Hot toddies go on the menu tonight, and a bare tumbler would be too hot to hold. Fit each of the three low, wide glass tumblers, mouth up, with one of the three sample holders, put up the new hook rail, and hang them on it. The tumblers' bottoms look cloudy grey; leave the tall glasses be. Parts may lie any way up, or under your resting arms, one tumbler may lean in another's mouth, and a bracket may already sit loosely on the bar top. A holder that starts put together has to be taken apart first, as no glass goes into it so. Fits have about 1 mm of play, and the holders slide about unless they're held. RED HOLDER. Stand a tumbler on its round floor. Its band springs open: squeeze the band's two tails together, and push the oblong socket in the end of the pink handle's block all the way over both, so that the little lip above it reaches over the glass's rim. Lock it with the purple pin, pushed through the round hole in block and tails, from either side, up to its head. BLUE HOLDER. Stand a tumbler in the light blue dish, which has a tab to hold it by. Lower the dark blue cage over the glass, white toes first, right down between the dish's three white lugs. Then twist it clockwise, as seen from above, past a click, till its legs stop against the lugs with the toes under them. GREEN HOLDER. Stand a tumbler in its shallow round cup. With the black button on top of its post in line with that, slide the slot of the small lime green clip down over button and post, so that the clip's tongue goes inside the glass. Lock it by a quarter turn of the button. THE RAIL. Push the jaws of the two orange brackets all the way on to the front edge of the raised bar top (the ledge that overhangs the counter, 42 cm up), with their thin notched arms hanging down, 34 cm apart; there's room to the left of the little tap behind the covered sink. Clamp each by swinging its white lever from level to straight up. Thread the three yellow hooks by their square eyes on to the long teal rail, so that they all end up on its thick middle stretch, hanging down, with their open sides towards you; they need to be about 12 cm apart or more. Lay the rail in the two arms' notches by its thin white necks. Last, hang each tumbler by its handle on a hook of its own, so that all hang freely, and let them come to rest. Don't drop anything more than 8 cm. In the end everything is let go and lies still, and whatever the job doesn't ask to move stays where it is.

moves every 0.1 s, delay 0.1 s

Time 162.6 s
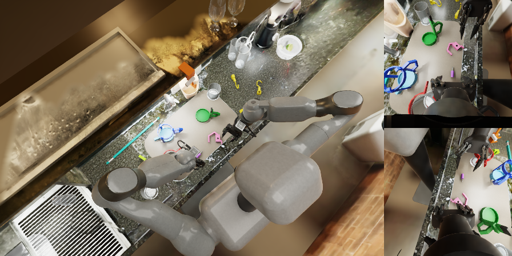C573 R552807326477595477415492552048e656712334 L510809302522594526577500436089e440673254

R480499506502486501500
R483498505502489501500
R487499506502491500500
R490500505502491498500e480516513
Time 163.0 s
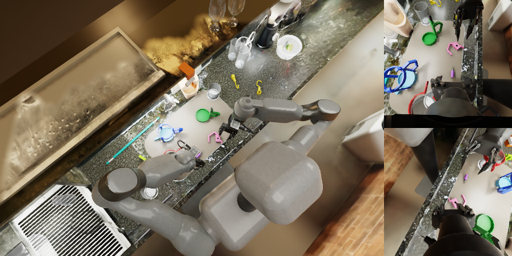C573 R547807328482596477407492536048e651735337 L510809302522594526577500436089e440673254

R491500506502491498500e481502517
R493499508503492499500
R495499509503493498500
R496500506502493498500e487487515
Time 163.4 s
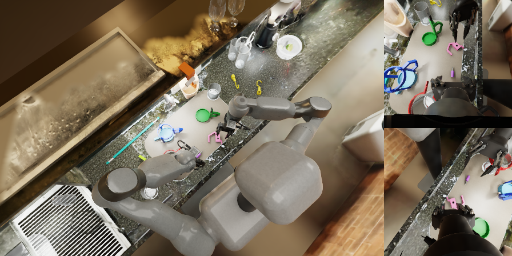C573 R545808329488597477403494524048e644736342 L510809303522594526577500436089e440673254

R495499507502493498500
R495499508502494498500
R495500507502494498500
R497500505502496499500
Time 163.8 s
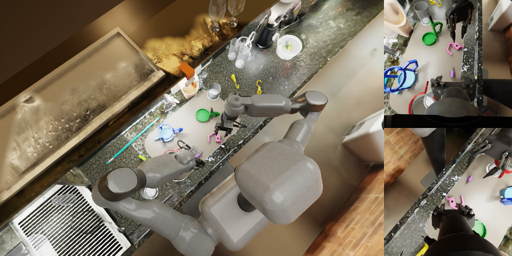C573 R544808331493597479401496514048e639732348 L510809303522594526577500436089e440673254

R497500505502495499500
R497500505502494498500
R496500506502493498500
R496500506502493498500
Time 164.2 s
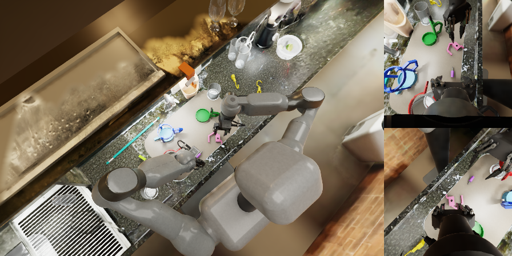C573 R543808332497598480400498505048e635729351 L510809302522594526577500436089e440673254

R496500506502494498500
R497499505502496499500
R498499503
Re499494502
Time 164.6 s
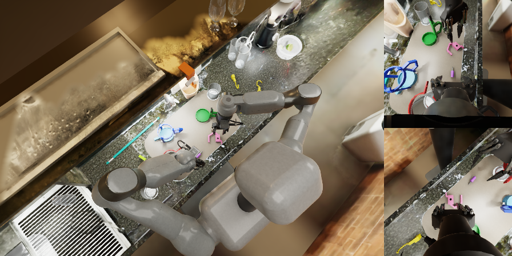C573 R541808334500598482400499499048e632726354 L510809302522594526577500436089e440673254

Re499494501
R500500502
hold
hold
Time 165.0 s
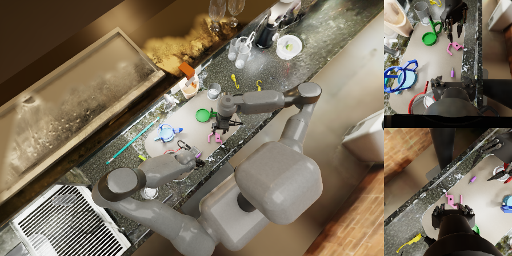C573 R541808334500598482400500499048e632725354 L510809302522594526577500436089e440673254

hold
hold
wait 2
R500505498 L500501500500500500460
R499509496500500499500 L501501500500501500460
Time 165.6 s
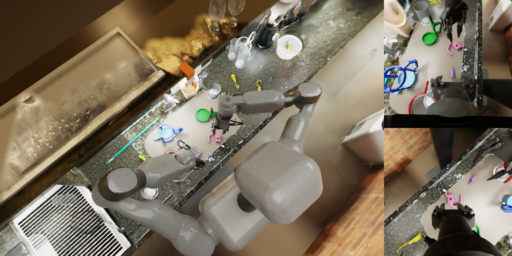C573 R541808334499598483400499500048e631725354 L510809302522594526577500436079e440673254

R501513495 L501500500500501500460
R500515495e495492504 L500500501500500500477
R501516496e495490504 L500500501500500500489
R502513498
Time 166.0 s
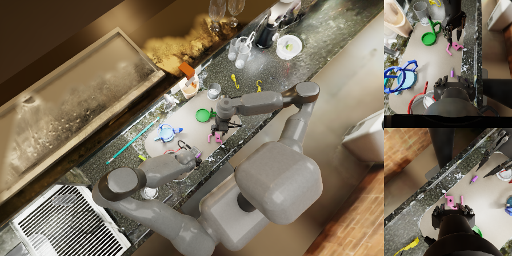C573 R541814332500598482400500500048e630725355 L510809302522594526577500436037e440673254

R500512498
R500510498
R501506498e496492503 L500504501
R501503499e496489503 L501507502
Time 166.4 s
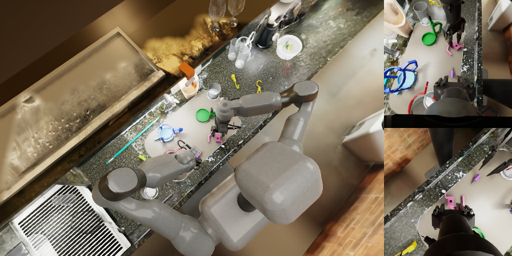C573 R541818331500598482400500500048e629723356 L510809303522594526577500436037e440674255

L501506502
L500505502
L500506502
L501507502
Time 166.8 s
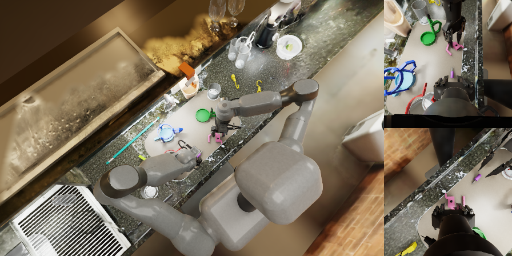C573 R542818332501598483400501499048e629721356 L511811303522594526577500436037e440676257

Re496490503 L501506502
Re496488503 L500505502
R500499502 L500505502
L500505502e496510502
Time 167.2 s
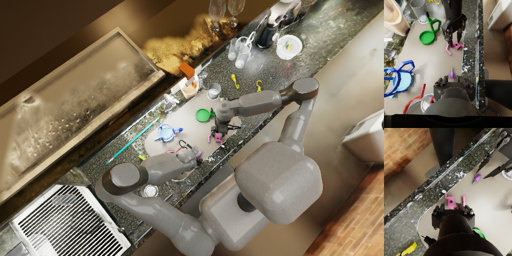C573 R541818332501598483400501499048e628719357 L511814304522594526577500436037e440678258

L500505502e496510501
L500505502
Re497489502 L500505503
Re496488502 L500505502
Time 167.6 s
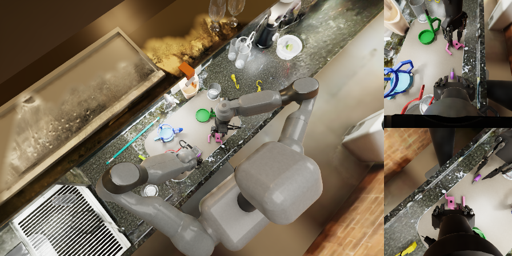C573 R541818331501598482400500500048e628718357 L512816304522594525577499436037e440681259

L500504502
L500504502
L500505502
L500503501e497507500
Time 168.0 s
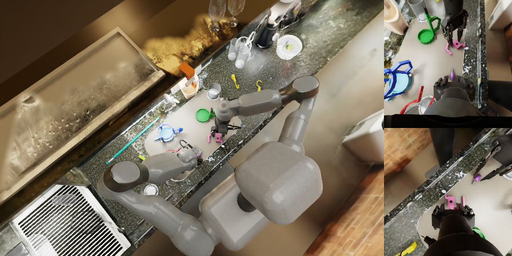C573 R541818332501598483400501499048e627716357 L512817305522594526577499436037e440682260

Re498493501 Le497506499
Re498494501
hold
hold
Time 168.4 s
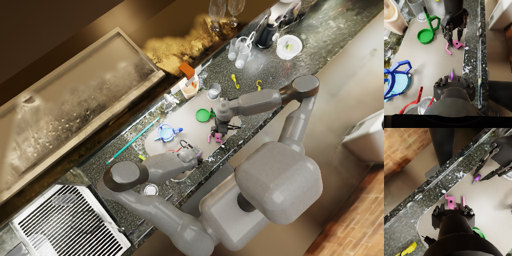C573 R541818332501598483400501499048e627715358 L512818305522594526577500436037e439683260

hold
hold
R500500499499500500460 L500500500500500501463
R500500500499500500460 L500500500500500501463
R500500501500500500464 L501500499500500500476
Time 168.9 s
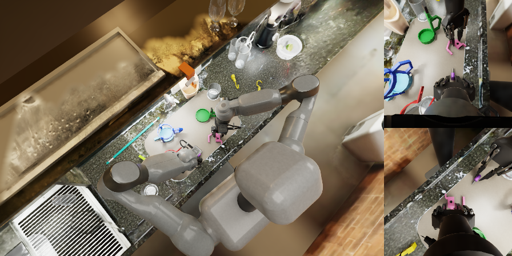C573 R541818332501598482400501500026e627715358 L512818305521594526577500436013e439683260

R500500500500500500475 L501500499500500500488
R500500499500500500475 L501500499500500500488
R500500499500500500475 L500500500500500500488
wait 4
L504488494499502500490
L508475488499505500490
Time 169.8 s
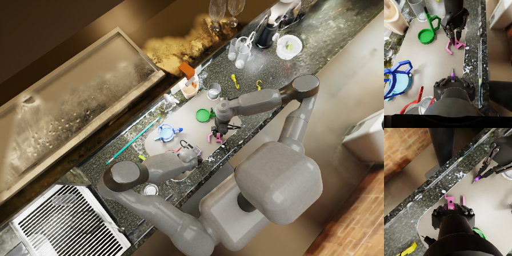C573 R541818332501598482400501500026e627715358 L512816304521594525576500435013e439682259

L509480477500509499490
L508493467500510500490
L508500462499510500490
L492500471500509500490
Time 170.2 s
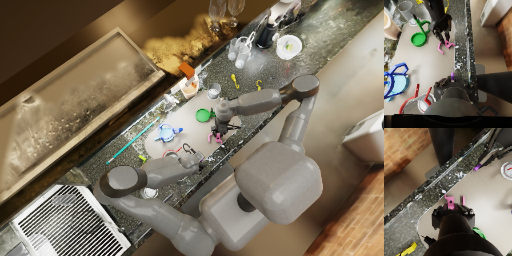C573 R541818332501598482400501500026e627715358 L516811293525594522567500425013e438677254

L475500478500507500490
L467500482500506500490
L479500488500504500490
L477500490500502500490
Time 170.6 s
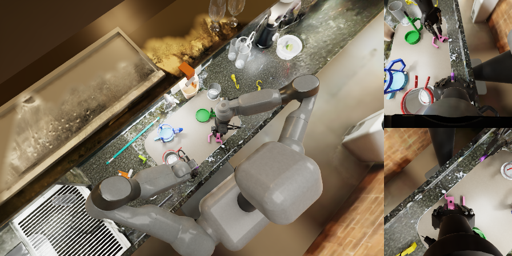C573 R541818332501598482400501500026e627715358 L506812286527594520559500419013e435673244

L471500489500504500490
L463500488499504501490
L474500494
L474500495501502500490
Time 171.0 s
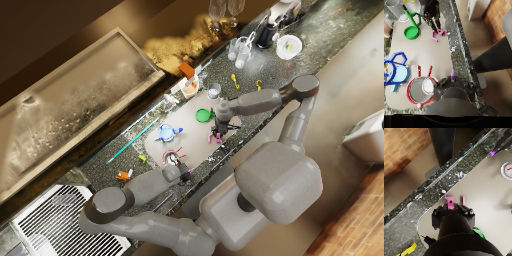C573 R541818332501598482400501500026e627715358 L495812281528595517555499416013e434669235

L470500491501505500490
L461500490500504501490
L474500494e495500477
L473500495500502501490e494502477
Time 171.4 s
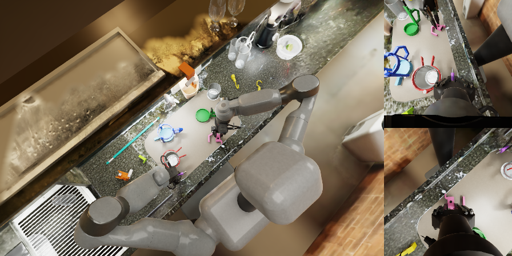C573 R541818332501598482400501500026e627715358 L484812277529594516549500413013e433666227

L469500492500504500490
L460500493501504501490
L472500496
L473500502500503500490
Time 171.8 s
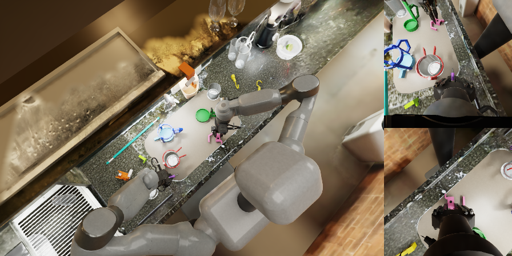C573 R541818332501598482400501500026e627715358 L473812274530594514544500410013e432666220

L468500504500507500490
L457501508500507502490e496505494
L471500506500504501490e496505494
L476500514501503500490
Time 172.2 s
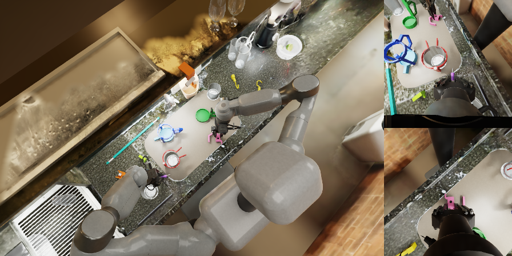C573 R541818332501598482400501500026e627715358 L461812275531594511535499406013e432667219

L477500516500506500490
L474501519501506501490
L478500516501504501490
L483500511500503501490
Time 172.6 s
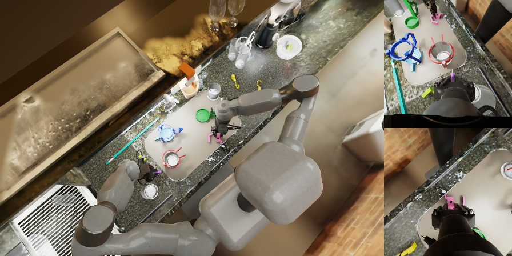C573 R541818332501598482400501500026e627715358 L454812281533594509528499404013e431669222

L491505506e496508502
L496509502e494510500
L499510500
L498508501
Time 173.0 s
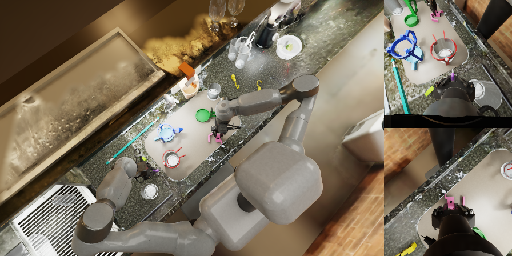C573 R541818332501598482400501500026e627715358 L452814282533594508526499403013e430672224

L498506501
L498505501
L498505502
L498505502
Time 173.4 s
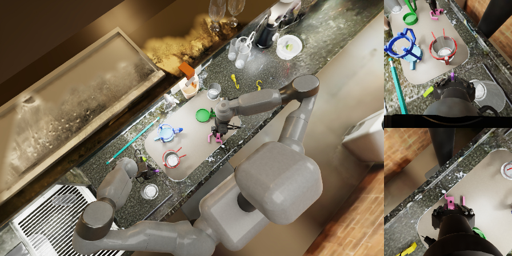C573 R541818332501598482400501500026e627715358 L452817282533594508526499404013e429673225

L498505501
L498503501
L498501501
L498501501
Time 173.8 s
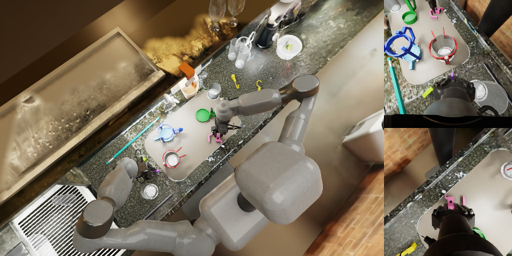C573 R541818332501598482400501500026e627715358 L452818282533594508526499404013e429674225

L498501501
L498501501
L498501501
L498501501
L498501501
L498501501
L498501501
L498501501
L498501501
L498501501
L498501501
L498501501500500501514
L498501501500500501511
L498500501500500500508
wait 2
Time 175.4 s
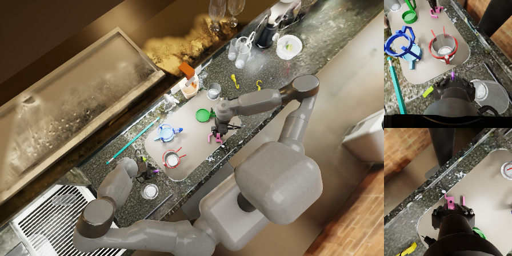C573 R541818332501598482400501500026e627715358 L451818282532594508526500404023e429674226

hold
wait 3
L498495500
L496489499
L494486499
